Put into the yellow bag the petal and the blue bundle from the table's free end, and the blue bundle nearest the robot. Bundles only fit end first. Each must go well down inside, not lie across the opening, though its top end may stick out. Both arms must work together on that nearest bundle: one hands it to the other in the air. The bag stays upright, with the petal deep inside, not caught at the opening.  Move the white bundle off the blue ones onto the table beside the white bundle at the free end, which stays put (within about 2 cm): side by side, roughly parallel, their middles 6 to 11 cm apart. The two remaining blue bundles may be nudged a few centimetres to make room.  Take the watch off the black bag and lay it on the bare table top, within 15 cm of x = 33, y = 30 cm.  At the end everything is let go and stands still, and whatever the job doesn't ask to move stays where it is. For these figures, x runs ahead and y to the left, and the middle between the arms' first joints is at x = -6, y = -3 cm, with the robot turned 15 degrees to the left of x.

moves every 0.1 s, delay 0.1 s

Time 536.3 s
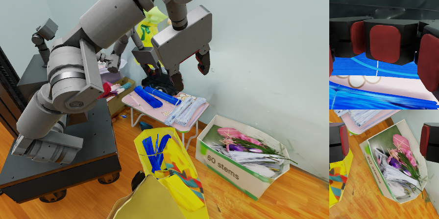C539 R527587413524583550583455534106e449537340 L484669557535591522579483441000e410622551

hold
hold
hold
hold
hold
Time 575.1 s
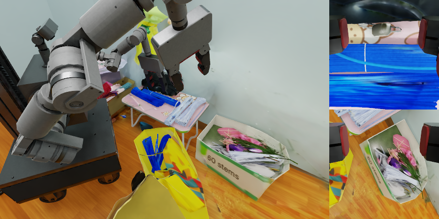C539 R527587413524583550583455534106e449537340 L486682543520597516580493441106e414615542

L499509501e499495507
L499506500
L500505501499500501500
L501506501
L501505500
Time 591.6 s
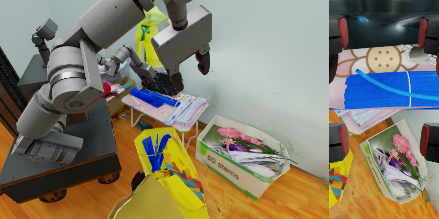C539 R527587413524583550583455534106e449537340 L476686557530585543580503440106e408630551

hold
L501500501
L501502501501500500500
L500502500
L501502500501500500500
L501503501
L501502501501500500500e499507495
L500502501e500507494
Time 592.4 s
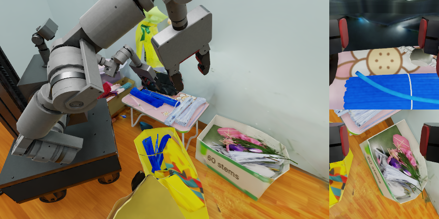C539 R527587413524583550583455534106e449537340 L477687558530584545580504440106e408631550

hold
L500502500
L500502500
L500502499500500501500
L500502499
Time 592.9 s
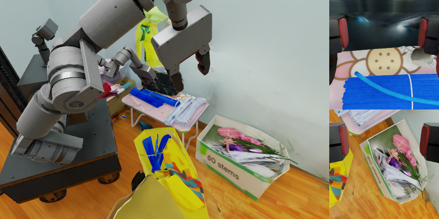C539 R527587413524583550583455534106e449537340 L476688558529584546580505441106e408632549

L499502499500500501500
hold
L499501499499500501500
L499501499
L499501498499500501500
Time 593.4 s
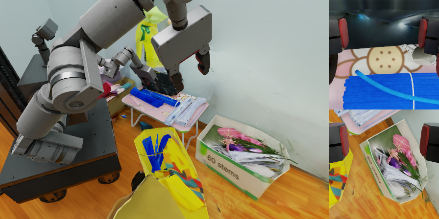C539 R527587413524583550583455534106e449537340 L476688558528585545580505441106e408632549

L499500498
L499500498499500501500
L499501498498500501500
hold
L499500499499500501500
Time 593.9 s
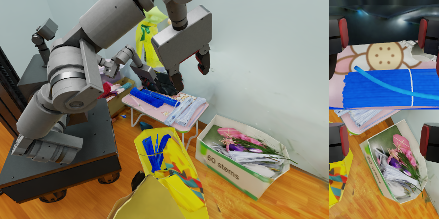C539 R527587413524583550583455534106e449537340 L475689556527586543580505441106e408631548

L498500498
L499500498499500501500
L499500498
L499500498499501501500
L498501498498500501500
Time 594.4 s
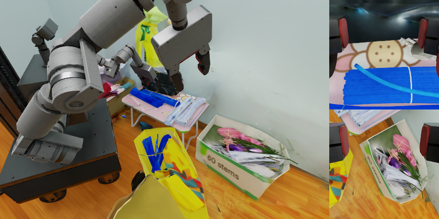C539 R527587413524583550583455534106e449537340 L475688556525587542580505441106e409631548

L499501498
hold
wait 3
L499500499
L499500499499500501500
L499500499
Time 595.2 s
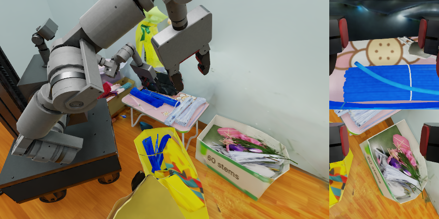C539 R527587413524583550583455534106e449537340 L475688555524588540580505441106e409630548

L499500498
L498500498499500501500
L498500498
L498501498499500502500
L499501498e501494504
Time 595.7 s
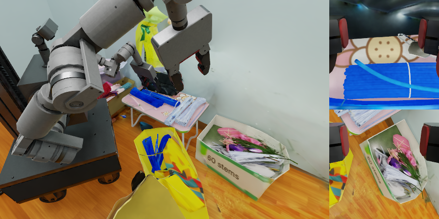C539 R527587413524583550583455534106e449537340 L474688555523589539581505441106e409629548

L500500500500500500500
L500500500
hold
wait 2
L500497507503501498500e498503502
L500490520509502495500e495509507
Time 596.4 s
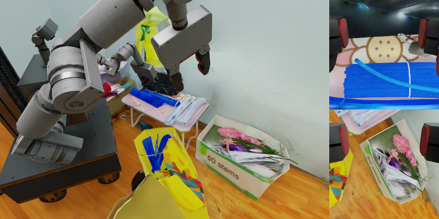C539 R527587413524583550583455534106e449537340 L475688554525588540580505440106e409629549

L499489521510501494500e495509507
L499494511505500497500e497504504
L499499503
hold
hold
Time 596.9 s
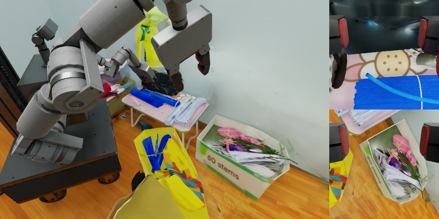C539 R527587413524583550583455534106e449537340 L474685560529583548580507440106e408631551

hold
L500500500
L500502500
L500502500
L500502500501500499500
L500502501
L499503501
L500503500e499508495
L500502500e499508494
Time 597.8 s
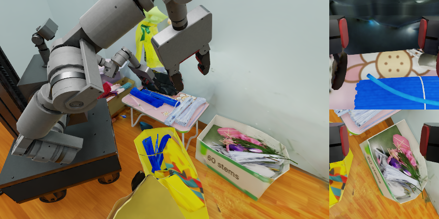C539 R527587413524583550583455534106e449537340 L474687561530582549580506440106e407633551

L500502500
L500503501
L500503500
hold
L500501500
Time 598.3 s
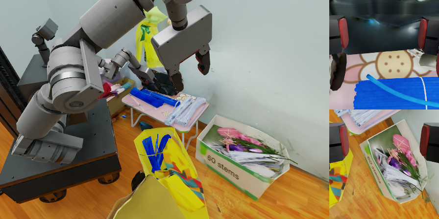C539 R527587413524583550583455534106e449537340 L474688561530582549580506440106e407635549

L500502500
L500502499e498507495
L499503499e498508495
L499503499
L500502500
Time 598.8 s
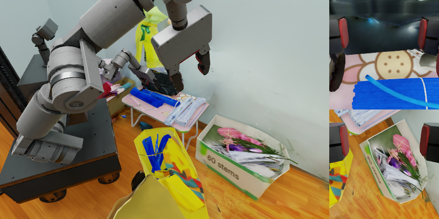C539 R527587413524583550583455534106e449537340 L474689561530582549580506440106e406637548

L500502500
L500503499
L499502499
L500500500
hold
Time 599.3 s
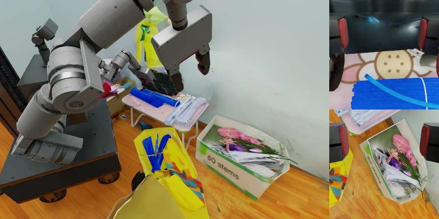C539 R527587413524583550583455534106e449537340 L474689561530582549580506441106e406638548

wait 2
L499500499
L498500499
L497500499
L497501499
L498501500
L498500500
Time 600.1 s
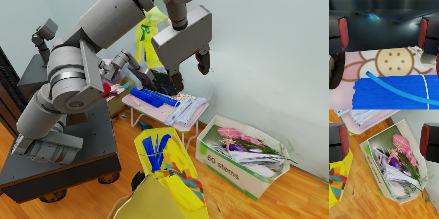C539 R527587413524583550583455534106e449537340 L473689560530582549580506440106e406638548

L498500499
L498500500
L498500500
L497500500499499500500
L498500500
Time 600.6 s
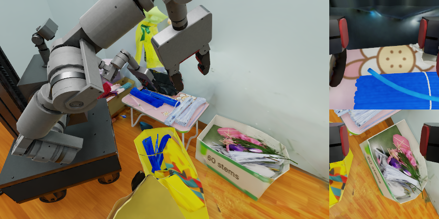C539 R527587413524583550583455534106e449537340 L472690560530582548580506440106e406638548

L498501500
L497501500499500501500
L498500500
L497500500499500501500e500502497
L497500500
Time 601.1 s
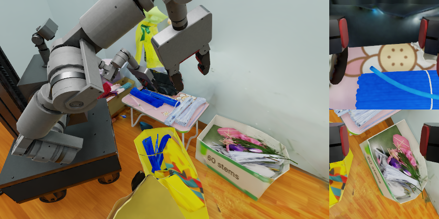C539 R527587413524583550583455534106e449537340 L471690560529583547580505441106e405639548

L497500500499500501500
hold
hold
hold
hold
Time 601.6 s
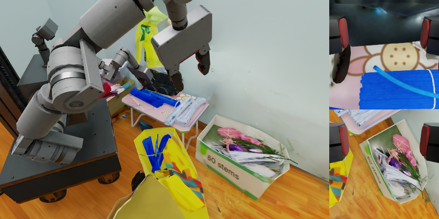C539 R527587413524583550583455534106e449537340 L470690560529584546580505441106e405639548

hold
L502496504504501498500
L505492509508501495500
L504494505505500496500
L501498502
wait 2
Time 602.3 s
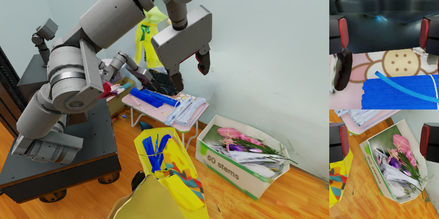C539 R527587413524583550583455534106e449537340 L471688562532580551579507440106e405640548

hold
hold
L501500500
L501501499499500500500
L501502499
L501503500
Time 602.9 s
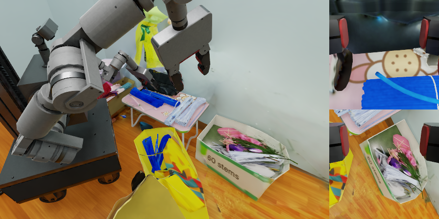C539 R527587413524583550583455534106e449537340 L471688562532580551580506440106e405640548

L501503499499500501500
hold
L500501499e499505495
L500502499e499506494
L499503499
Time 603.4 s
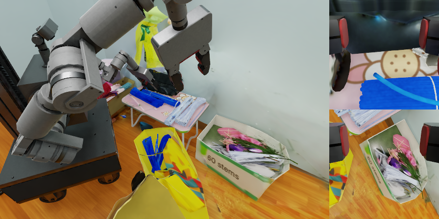C539 R527587413524583550583455534106e449537340 L472689562532580551580506440106e404641548

L499502499
L499502499499500501500
hold
hold
hold
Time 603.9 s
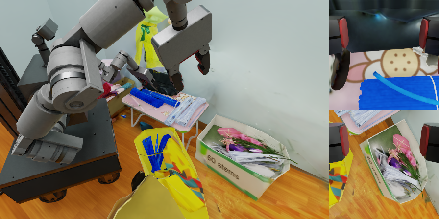C539 R527587413524583550583455534106e449537340 L472690562531581550580506441106e404642547

hold
L499500499
L499500498
L498500498499500501500
L498500498
L498500499498500501500
hold
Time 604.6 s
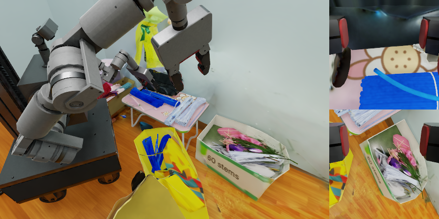C539 R527587413524583550583455534106e449537340 L471690561530582548580506440106e405641547

L499500499
L499499498
L498499498499499501500
L498500499
L498500498499500501500
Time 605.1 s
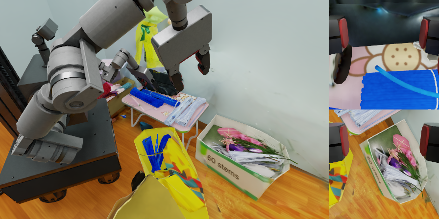C539 R527587413524583550583455534106e449537340 L470690560529583547580506441106e405641547

L498500498
L498500499499500501500
hold
hold
hold
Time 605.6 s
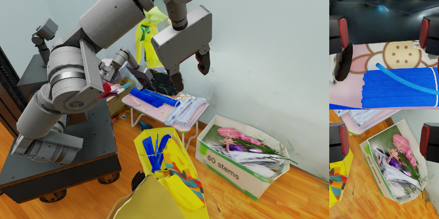C539 R527587413524583550583455534106e449537340 L469690560528584546580506441106e405640546

hold
L499500499
L499500498499500500500
L498500498
L498500498499500501500
L498500498498500501500
L498500498e501494506
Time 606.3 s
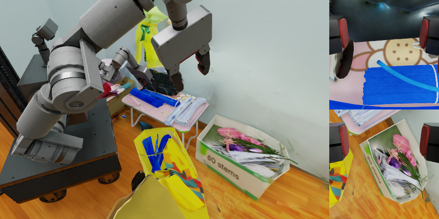C539 R527587413524583550583455534106e449537340 L468690559527585545581506441106e405640546

L498500498499500501500e502493506
L499500498
hold
hold
hold
